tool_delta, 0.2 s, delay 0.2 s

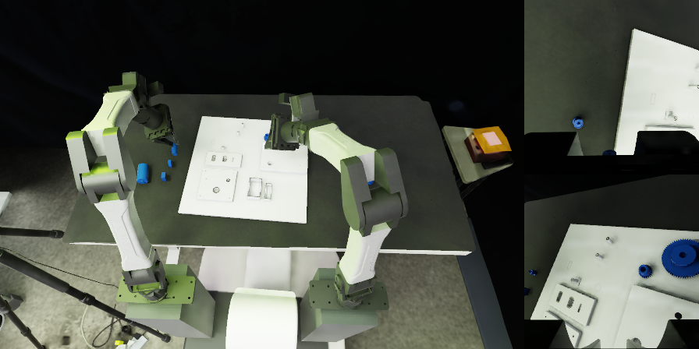R 19 781 575, -51 68 52, 86 45 25, 27. L -284 794 604, 29 90 34, 94 -33 7, 12. Camera 878, -1 85 52, 100 1 0

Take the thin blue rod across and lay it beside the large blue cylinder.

R522519532483508475499 L521420507527501508488
